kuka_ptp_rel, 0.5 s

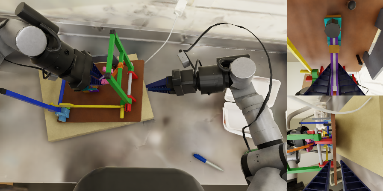R joints -48 -52 32 -66 -129 78 -88, 419 -107 166, 4 92 -39, -2 -39 -92, 25. L joints -74 57 -61 -81 118 65 -29, 429 50 166, -4 -60 -80, 100 -6 -1, 15. Camera 142 10 878, 32 -13 -94, 1 -99 14

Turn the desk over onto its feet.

R: PTP_REL {A1 -0.43, A2 2.68, A3 1.28, A4 -0.78, A5 1.68, A6 -2.96, A7 0.95}
R: GRIP(25.6)
L: GRIP(0.0)
